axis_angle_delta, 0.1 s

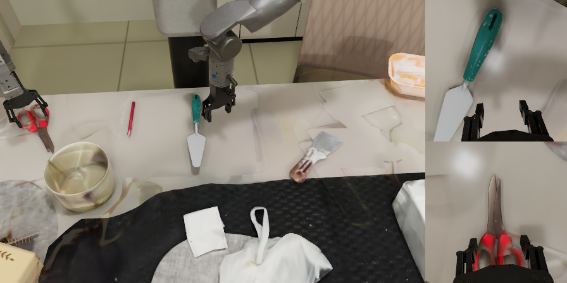R 262 -443 53, 28 18 -94, 55 -84 0, 64. L 294 72 64, -11 -3 -99, -47 88 3, 55. Camera 965 24 771, -63 3 -78, 6 100 -1

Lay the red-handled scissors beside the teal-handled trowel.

right position: 0.0 0.0 0.0; gripper: 6.4
left position: 2.4 4.3 0.0; rotation: 0.04 -0.08 1.00 18.5; gripper: 5.5
